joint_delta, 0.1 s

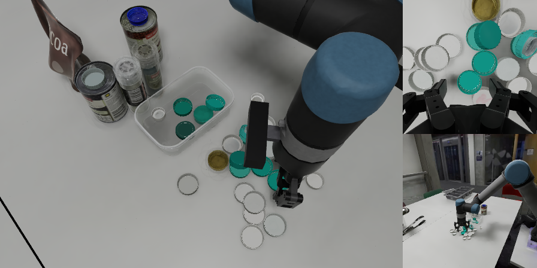R joints -168 -54 99 -135 -90 62, 588 258 37, 1 1 -100, -77 -64 -1, 63. Camera 808 298 547, -30 -34 -89, -74 67 -1

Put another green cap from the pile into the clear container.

R500512503494500500501
